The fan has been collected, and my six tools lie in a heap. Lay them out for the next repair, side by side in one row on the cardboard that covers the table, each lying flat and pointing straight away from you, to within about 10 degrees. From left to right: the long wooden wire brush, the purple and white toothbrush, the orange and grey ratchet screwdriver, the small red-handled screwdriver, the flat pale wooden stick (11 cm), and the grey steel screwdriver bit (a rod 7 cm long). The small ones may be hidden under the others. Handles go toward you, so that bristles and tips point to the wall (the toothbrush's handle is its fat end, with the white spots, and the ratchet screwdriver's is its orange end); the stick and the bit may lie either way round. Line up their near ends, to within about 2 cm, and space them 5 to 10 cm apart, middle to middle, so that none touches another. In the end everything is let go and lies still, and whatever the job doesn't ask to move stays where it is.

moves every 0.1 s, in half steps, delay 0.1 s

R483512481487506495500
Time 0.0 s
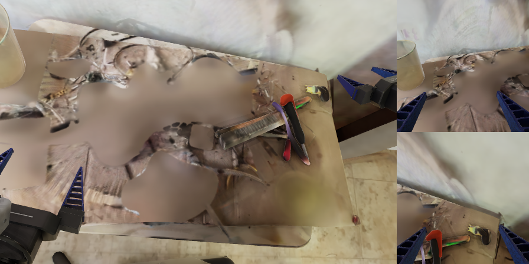C567 R622623339472559576594501534104e662594227 L471623278521528594598502478104e460561160

R467522461476510491500
R452520455474508491500
R456522457474510491500
R456522457473508492500
R454524456471508492500
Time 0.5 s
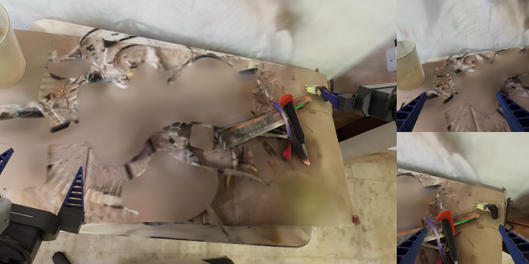C567 R615630328484576563597501523104e660595237 L471623278521528594598502478104e460561160

R456524457471510492500
R454522456472508494500
R475512476484504497500e504474544
R478512479486504497500e511466542
R480516472481506493500
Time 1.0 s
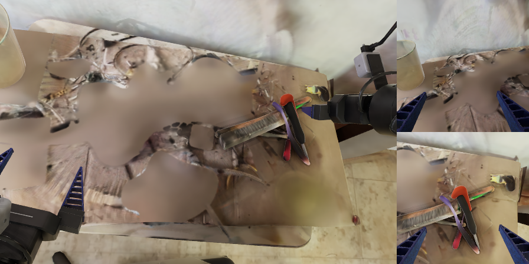C567 R606635318492589545599501515104e655594252 L471623278521528594598502478104e460561160

R474516472480504495500
R484510486490502499500e501478526
R488508487492504499500e511468523
R490508486491504497500
R488508485490502499500
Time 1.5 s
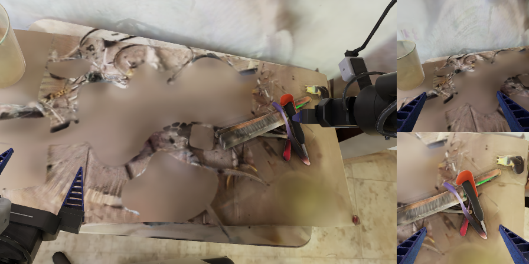C567 R602638314496593535599501510104e654589259 L471623278521528594598502478104e460561160

R489508488492502499500e504476518
R493506491494502500500e510466520
R494506492494502498500
R493506489494502498500
R491506488492502499500e502474520
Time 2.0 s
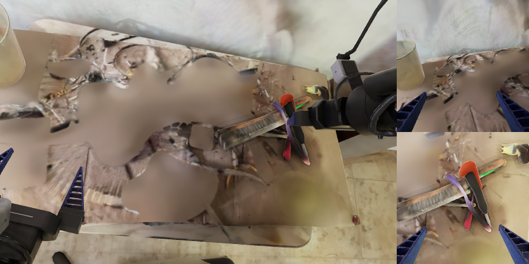C567 R599639310498596528600500508104e654585264 L471623278521528594598502478104e460561160

R496504494e510464519
hold
hold
hold
hold
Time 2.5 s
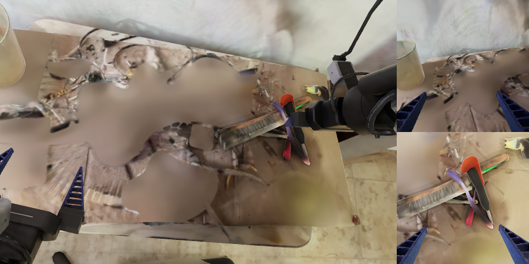C567 R598640309498597526600500507104e655581266 L471623278521528594598502478104e460561160

R505518510503484499461
R510534520503468499461
R511526510500482500474
R509522510500484500460e514480496
R508524513500476500460e513480498
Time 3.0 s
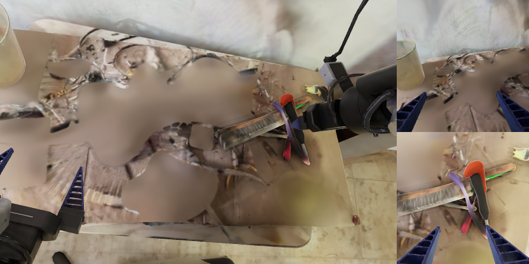C567 R599645312493596526597500523059e657581264 L471623278521528594598502478104e460561160

R512524513501480498474
R506514506500490500492
R505514504500492500493
R504516506500488500493
R507516505500490500500
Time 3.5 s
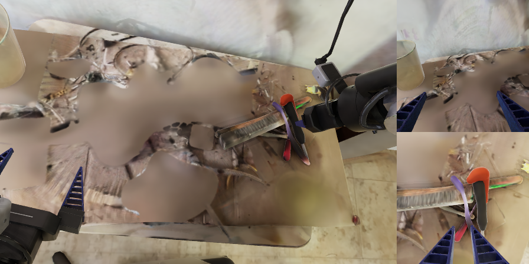C567 R600649315489596526593500537023e659578264 L471623278521528594598502478104e460561160

R507514505500492500500
R505514504500490500500
R503514503500490500500
R504512501498492499500
R504506501
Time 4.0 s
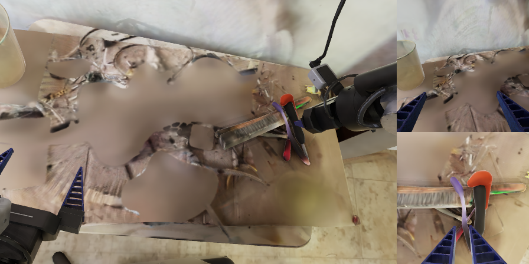C567 R601652316487596525589500546021e659579263 L471623278521528594598502478104e460561160

R502502501
hold
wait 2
R498526499
R499554502
R501558496
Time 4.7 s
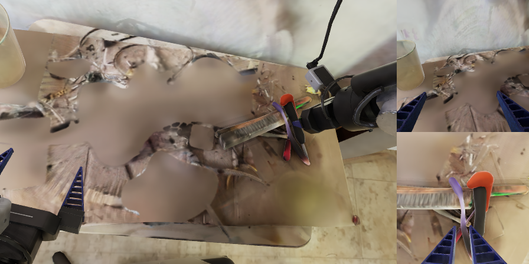C567 R601656317487596525588500547021e659580263 L471623278521528594598502478104e460561160

R503546497
R503532499
R503524499
R500512500502500501479
R501504498500500500479
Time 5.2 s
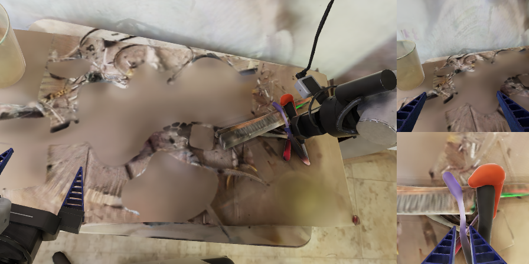C567 R601665317487596524588500547021e657584261 L471623278521528594598502478104e460561160

R501500498500500500489
R500500500501500498489
R500500500501500498489
R500486500
R500470500
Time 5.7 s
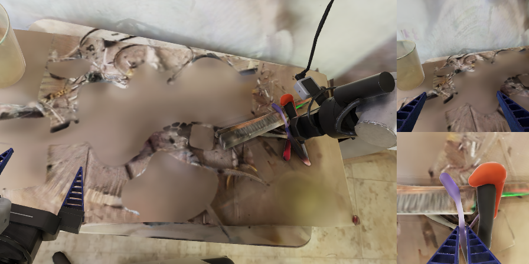C567 R602666316487596525588500547012e657584261 L471623278521528594598502478104e460561160

R501440504
R499420504
R499446508
R498484506
hold
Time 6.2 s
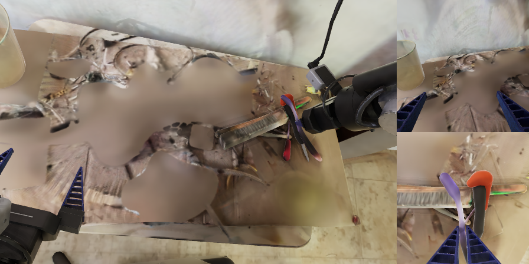C567 R601653316487596525588500547012e658579263 L471623278521528594598502478104e460561160

hold
R474492491498508499490
R448484479494516498490
R437480480494514498490
R439490480495514496490
R433500478495514496490
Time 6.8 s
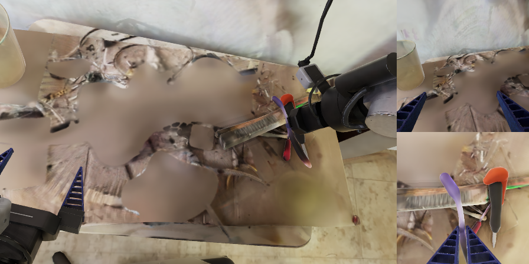C567 R592651312491597522593500537012e651582269 L471623278521528594598502478104e460561160

R432504476494514498490
R436504477494516498490e447504536
R436506477494516498490e446496538
R437508480494514498490
R438510478494516498490
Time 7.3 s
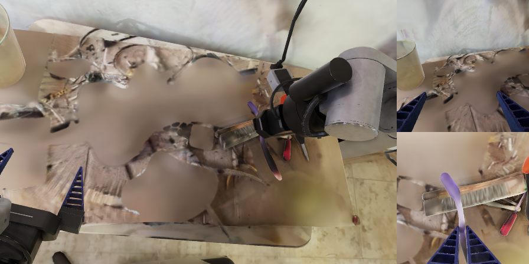C567 R574652306496598517598501522012e636586278 L471623278521528594598502478104e460561160

R436510477494516498490
R436510477494516498490e441488528
R438512478494516498490e443480529
R439514480494514498490
R438516478494516500490
